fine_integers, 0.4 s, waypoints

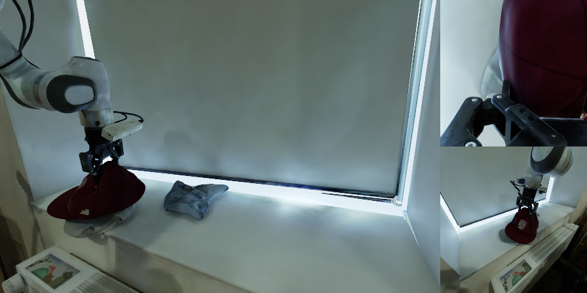R 584 98 139, 12 14 -98, -99 1 -12, 76. Camera 69 -460 362, 92 31 -23, 30 -95 -7
58420,9832,13871,-20863,20953,251,7569

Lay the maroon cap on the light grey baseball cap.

58303,10122,13258,-20683,20776,213,8756
